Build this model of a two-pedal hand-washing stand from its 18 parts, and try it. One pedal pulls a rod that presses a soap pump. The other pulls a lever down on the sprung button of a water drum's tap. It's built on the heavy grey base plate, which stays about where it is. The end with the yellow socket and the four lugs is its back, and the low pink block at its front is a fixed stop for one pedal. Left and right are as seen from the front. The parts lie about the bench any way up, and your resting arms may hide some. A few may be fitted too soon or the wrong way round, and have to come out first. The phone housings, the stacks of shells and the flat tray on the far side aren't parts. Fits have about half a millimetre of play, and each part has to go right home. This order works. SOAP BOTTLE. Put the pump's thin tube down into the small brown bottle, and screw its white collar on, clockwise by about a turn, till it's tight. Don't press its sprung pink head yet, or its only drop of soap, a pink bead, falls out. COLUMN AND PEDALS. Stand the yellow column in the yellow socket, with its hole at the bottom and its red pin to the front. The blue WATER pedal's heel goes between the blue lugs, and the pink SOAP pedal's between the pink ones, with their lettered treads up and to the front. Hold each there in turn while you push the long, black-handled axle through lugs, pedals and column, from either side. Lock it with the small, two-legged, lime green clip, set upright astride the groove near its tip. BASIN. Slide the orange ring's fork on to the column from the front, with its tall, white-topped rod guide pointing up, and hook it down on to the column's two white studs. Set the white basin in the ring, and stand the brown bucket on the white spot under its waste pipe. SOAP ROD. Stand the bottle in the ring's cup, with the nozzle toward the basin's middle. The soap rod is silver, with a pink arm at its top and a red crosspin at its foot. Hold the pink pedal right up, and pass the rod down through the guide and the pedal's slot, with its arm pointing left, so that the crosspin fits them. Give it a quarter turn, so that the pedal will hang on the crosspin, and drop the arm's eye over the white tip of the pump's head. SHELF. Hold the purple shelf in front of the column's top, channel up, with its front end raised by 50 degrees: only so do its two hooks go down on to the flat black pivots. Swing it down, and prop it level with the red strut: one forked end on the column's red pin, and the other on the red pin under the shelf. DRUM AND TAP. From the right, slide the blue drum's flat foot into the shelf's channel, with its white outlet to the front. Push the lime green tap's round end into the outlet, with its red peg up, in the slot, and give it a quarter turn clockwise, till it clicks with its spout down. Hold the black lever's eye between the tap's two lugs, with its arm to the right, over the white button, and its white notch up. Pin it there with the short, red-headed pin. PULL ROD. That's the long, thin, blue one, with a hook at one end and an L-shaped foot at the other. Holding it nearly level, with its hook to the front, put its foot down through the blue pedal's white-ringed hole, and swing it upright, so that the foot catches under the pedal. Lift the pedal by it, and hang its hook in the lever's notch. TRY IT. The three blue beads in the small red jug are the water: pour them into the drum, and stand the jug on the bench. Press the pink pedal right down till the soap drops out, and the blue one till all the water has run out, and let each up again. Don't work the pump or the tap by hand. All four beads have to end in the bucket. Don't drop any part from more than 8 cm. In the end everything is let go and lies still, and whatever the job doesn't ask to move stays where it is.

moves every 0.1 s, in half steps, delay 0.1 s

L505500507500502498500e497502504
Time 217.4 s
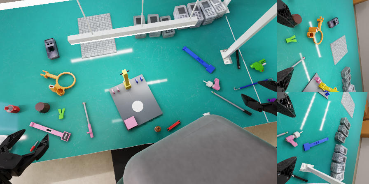C574 R614663303456559568582497556093e603644188 L398664257516558580598499481092e452646156

L517502529503506492500e489510518
L536504561507512483500e475520536
L558502589510520475500e464526555
L579496609511526471500e455528571
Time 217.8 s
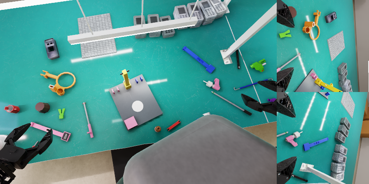C574 R614663303456559568582497556093e603644188 L403665265525554580597492475092e449648162

L595490622509532469500e448526588
L610480627507540469500e440522603
L619474622503544470500e434512612
L623470611496546475500e431498618
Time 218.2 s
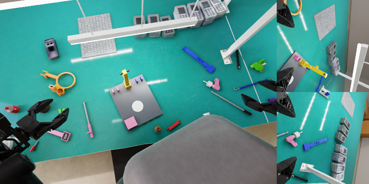C574 R614663303456559568582497556093e603644188 L423663288554541573584473453092e438652179

L618470593489546480500e431484620
L607472575484544485500e431472618
L590480556477540492500e434458612
L566486540474536500500e437446605
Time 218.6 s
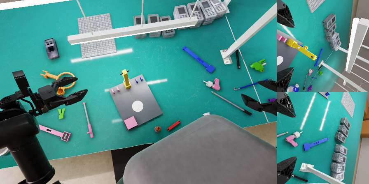C574 R614663303456559568582497556093e603644188 L446658305579537549561457433092e425649202

L540490527471528505500e442438591
L517496517470520507500e448434576
L498498510470514509500e455434563
L481500503472506511500e459436550
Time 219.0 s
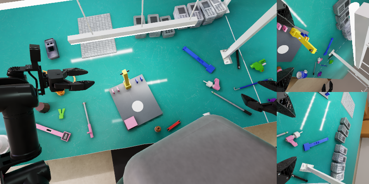C574 R614663303456559568582497556093e603644188 L453656310585546525550444434092e413637219

L473498501476502512500e465442537
L469498501480500511500e473452528
L474498500485498507500e482464519
L482500499491498505500e488480508
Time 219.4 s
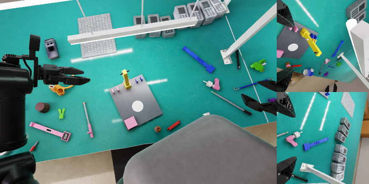C574 R614663303456559568582497556093e603644188 L448656310582555515553437443092e407627227

L494500499e496492501
hold
hold
hold
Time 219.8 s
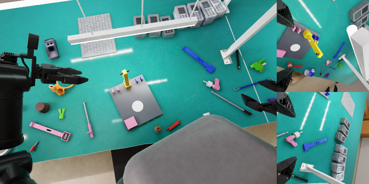C574 R614663303456559568582497556093e603644188 L447656310581557514554436445092e406624228

hold
L506500503e502500502
L523500508500504500500e506498513
L548500516502510502500e512494526
L573502523501514504500e517490542
L593504524503518507500e521484552
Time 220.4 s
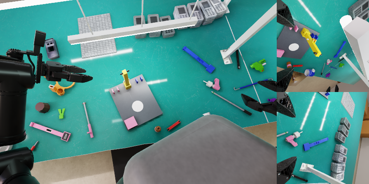C574 R614663303456559568582497556093e603644188 L453656312581558511553437443092e408623232

L606504522502522511500e526478561
L614504520504526515500e532468571
L617506514505528519500e536458575
L613510505504530525500e540450576
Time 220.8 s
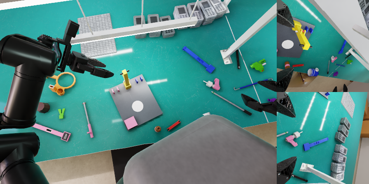C574 R614663303456559568582497556093e603644188 L475658317577564500548443434092e413618244

L600514499505530531500e544440575
L582518494508528536500e545432569
L558524492509526540500e544426560
L534528492511524544500e545420555
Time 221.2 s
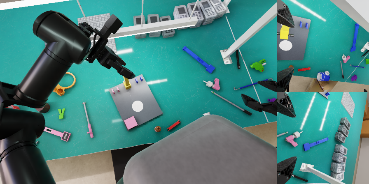C574 R614663303456559568582497556093e603644188 L494661316560580490545456422092e422606258

L507528495512520547500e547418547
L482524501512516549500e544420538
L462518508512512547500e544424530
L453510512513510543500e539430521
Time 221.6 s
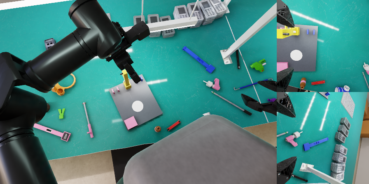C574 R614663303456559568582497556093e603644188 L494666316530595491545478414092e430590267

L447504515512506539500e532438514
L451500514511504532500e529448509
L457496513508504524500e519462505
L472496509506502515500e512478502
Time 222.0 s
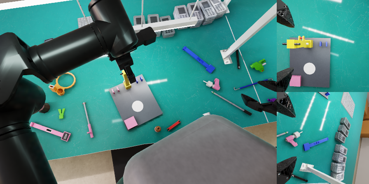C574 R614663303456559568582497556093e603644188 L485667318505600498545496411092e436579270

L489498504503500507500e508492501
hold
hold
hold
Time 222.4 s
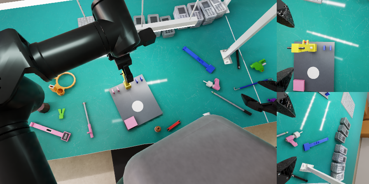C574 R614663303456559568582497556093e603644188 L482667319501600500544499410092e437577270

hold
L502510500500500500460
L502518500500500500460
L503526496498500500460
L503528496498502500476e508488501
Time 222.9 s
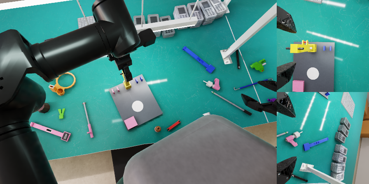C574 R614663303456559568582497556093e603644188 L482669319500600500545500411062e438577270

L502528498500502500490e508482501
L493522505
L496526501
L502530498
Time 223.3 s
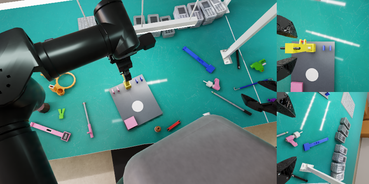C574 R614663303456559568582497556093e603644188 L483674319500600500544500410046e439576270

L503534496e508502503
L502526498e508496501
L494518501
L498516502
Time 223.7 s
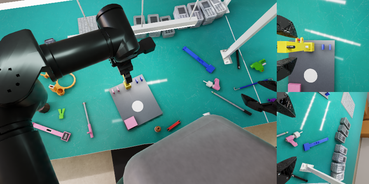C574 R614663303456559568582497556093e603644188 L483679318501600499544499410046e440578271

L502512500500500498460
L502508500498500500460
L500504500500500500464
L500502500500500500479
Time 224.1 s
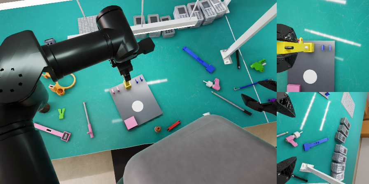C574 R614663303456559568582497556093e603644188 L483680319501600499544499410022e440578271

L500502500500500500479
L500502500500500500479
L500490500
L500478500
L500470500
L500466502e503464496
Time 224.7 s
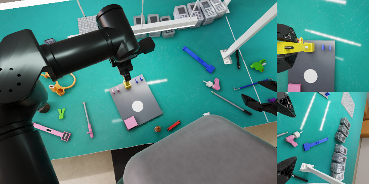C574 R614663303456559568582497556093e603644188 L483679318500600499544499410022e440577271

L500466502e503460494
L500466502
L500468502
L500466500
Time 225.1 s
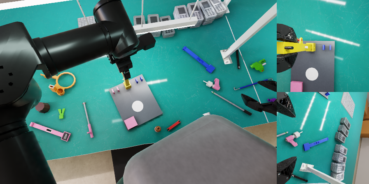C574 R614663303456559568582497556093e603644188 L483673319501600499544499410022e440571270

L500466500
L502478500
L502490500e503484496
L502496498e502488498
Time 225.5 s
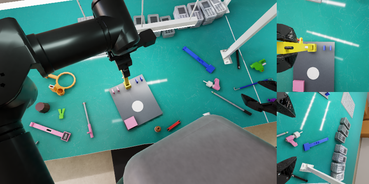C574 R614663303456559568582497556093e603644188 L483668319501600499544499410022e440568270

hold
hold
hold
L502498500500544498490
L502498500500590498490
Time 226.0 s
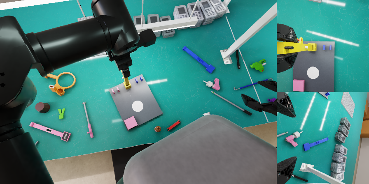C574 R614663303456559568582497556093e603644188 L483668319501600500538499408022e440566269

L492502488500606502490
L484504487499604504490
L486504489499602504490
L487504492500602502490
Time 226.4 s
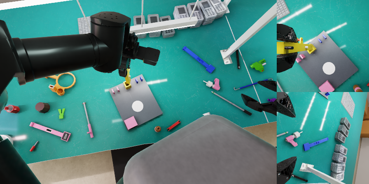C574 R614663303456559568582497556093e603644188 L484667319501600500464501407022e434560265

L489504494500602500490e473520493
L488502500500600500490e484528501
L494504499498600500490
L498502502500602500490
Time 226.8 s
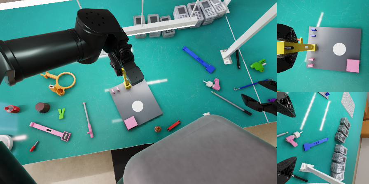C574 R614663303456559568582497556093e603644188 L483668318501600500413501451022e430562264

L501500504500602498490
L501500504500602498490
L506498503500602498490
L510496500498602498490
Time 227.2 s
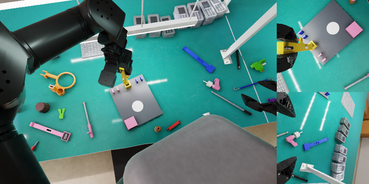C574 R614663303456559568582497556093e603644188 L481668319500600500406500535022e438568268

L514496498498608498490e513520508
L511496496498622500490e497482495
L505492495498596502490
L499486494497568504490e493480493
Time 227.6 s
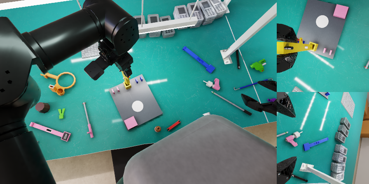C574 R614663303456559568582497556093e603644188 L483669319502600501436501577022e440570270

L497488491497538504490
L503498492500510500490
hold
hold
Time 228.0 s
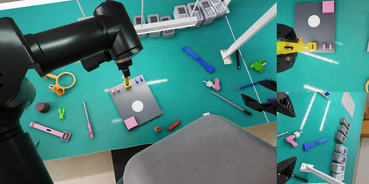C574 R614663303456559568582497556093e603644188 L483668319501600500456501590022e440568269

hold
hold
L501500496
L501500496
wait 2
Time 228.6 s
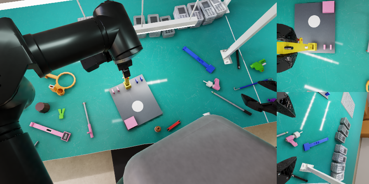C574 R614663303456559568582497556093e603644188 L483668319501600500456501590022e439568269

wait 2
L500512498
L500522498
L500518498
L500516500
L500518500e510500504
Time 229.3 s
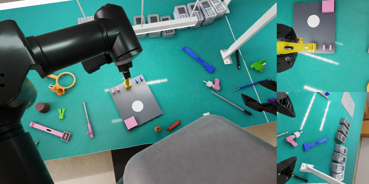C574 R614663303456559568582497556093e603644188 L483671318501600500456501590022e439570269

L500520500e510500504
L498516500
L500516500
L500516500
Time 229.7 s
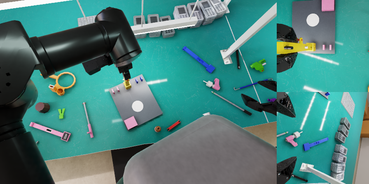C574 R614663303456559568582497556093e603644188 L483674318501600500456501590022e440570270

L500514500
L500512500
L500512500
L500512500
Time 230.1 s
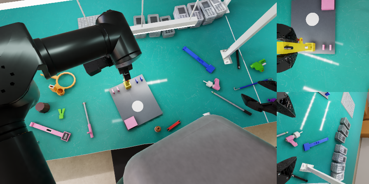C574 R614663303456559568582497556093e603644188 L483676318501600500456501590022e440572270

L500512500
L500510500
L500510500
L500508500
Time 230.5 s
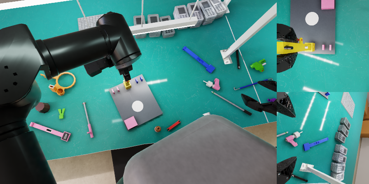C574 R614663303456559568582497556093e603644188 L483678318501600500456501590022e440573270

L500508500
L500508500
L500510500
L500510500
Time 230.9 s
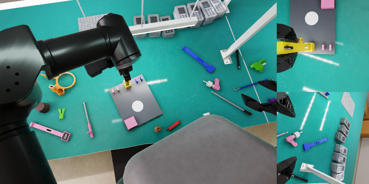C574 R614663303456559568582497556093e603644188 L483679318501600500456501590022e440574270

L500510500
L500510500
L500510500
L500508500
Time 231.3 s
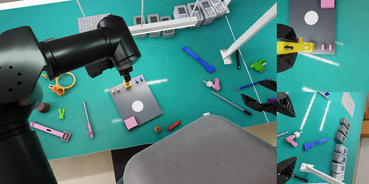C574 R614663303456559568582497556093e603644188 L483680318501600500456501590022e440574271

L500508500
L500508500
L500508498
L500508498
L500508500
L500508498
L500508498
L500508498
L500508498
L500508498
L498508498
L498508498
L500508498
L500504500
L500500500
L500500500500500500525
L500502500500500500525
L500502500500500500521
L500500500500500500509
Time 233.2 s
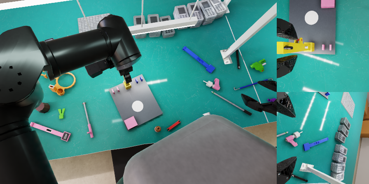C574 R614663303456559568582497556093e603644188 L483680318501600500456501590040e440574271

hold
hold
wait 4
L500488500
L500476500
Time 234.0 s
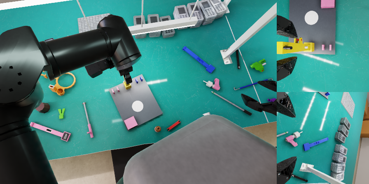C574 R614663303456559568582497556093e603644188 L483680318501600500456501590045e440574271

L498468500
L500468502
L500478502
L500476500
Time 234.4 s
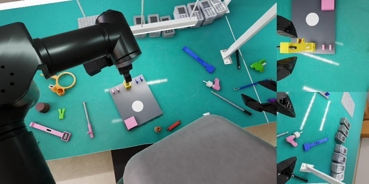C574 R614663303456559568582497556093e603644188 L483675318501600500456501590045e440571270

L500472498
L500466502
L500466502
L500478502
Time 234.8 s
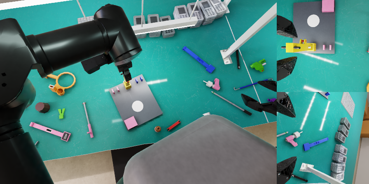C574 R614663303456559568582497556093e603644188 L483670318501600500456501590045e440568269

L502478500
L500472498
L500466502
L500466502e505468493
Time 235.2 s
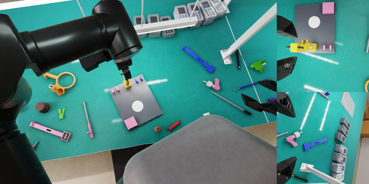C574 R614663303456559568582497556093e603644188 L483665318501600500456501590045e440565269

L500478500e507474495
L498490502
hold
hold
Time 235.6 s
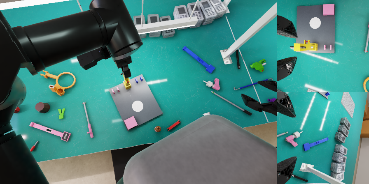C574 R614663303456559568582497556093e603644188 L483662318501600500455501590045e440562268

hold
L495502495497494495500e490504498
L485510483489478484500e461516491
L469520470479456468500e424534479
L457522466473436455500e397550464
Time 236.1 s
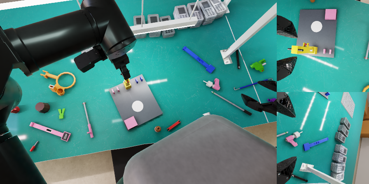C574 R614663303456559568582497556093e603644188 L481663315510599494447510584045e435564266

L448516471472426449500e385558448
L440508482474426449500e392560435
L437502491477430455500e406556431
L441498498482442464500e429544439
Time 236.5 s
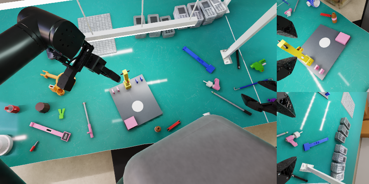C574 R614663303456559568582497556093e603644188 L472665309549587491424547545045e415574256

L459498503490464478500e458528458
L481500503497484491500e483512483
hold
hold
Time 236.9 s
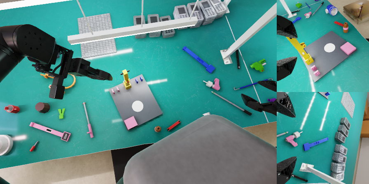C574 R614663303456559568582497556093e603644188 L466665310561579498424560525045e406579248

hold
hold
L501504494496498497500e500504500
L508514479490494490500e495518495
L516526456479486480500e484538485
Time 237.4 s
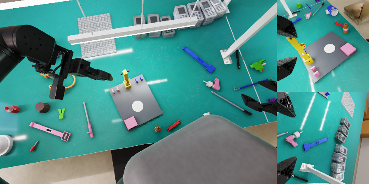C574 R614663303456559568582497556093e603644188 L467665309563578497425562523045e406580248

L523536437470478473500e476558472
L523538427463470465500e473568459
L520536420458464460500e469574444
L506534418454460460500e469576432
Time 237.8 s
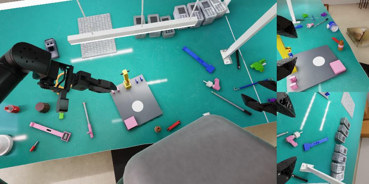C574 R614663303456559568582497556093e603644188 L472670297579561495439579495045e401591241

L493528422450454459500e471572420
L478524429448450461500e473564408
L457524434450448463500e475550400
L439524441453446468500e477532397
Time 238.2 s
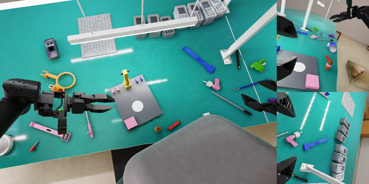C574 R614663303456559568582497556093e603644188 L470674283594534507473583451045e395604225

L422524444454446474500e481516397
L410524446457448478500e484500404
L403522449462452483500e488488415
L403522451467458490500e490480427
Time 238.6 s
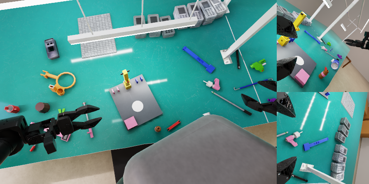C574 R614663303456559568582497556093e603644188 L455677273591522535513565425045e392607206

L410516456473464493500e492476440
L423512462478472496500e495476457
L442510470484480499500e497480471
L465506482490488500500e497486483
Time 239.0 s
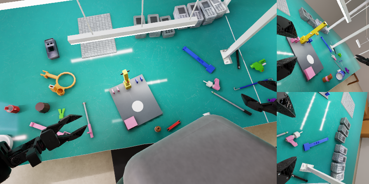C574 R614663303456559568582497556093e603644188 L437679266581526552535550421045e390603195

L487502492496496499500e499496494
hold
hold
hold
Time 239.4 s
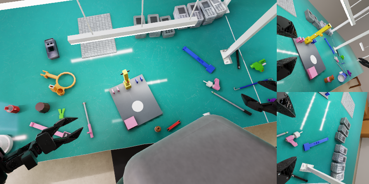C574 R614663303456559568582497556093e603644188 L434680264580527554537548420045e390601193

hold
R497502508e505502505
R483510529501494504500e517504521
R463520559501488508500e535506545
R447532582498484510500e548506565
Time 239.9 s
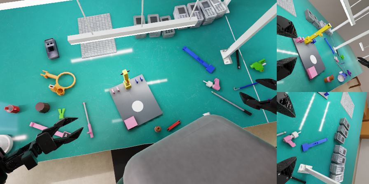C574 R612664307453558567581498558093e606645191 L434680264580527554537548420045e390602193

R433542596496480510500e557502583
R426556599491478505500e563496594
R427570593486478498500e565484603
R441580581483480493500e563474604
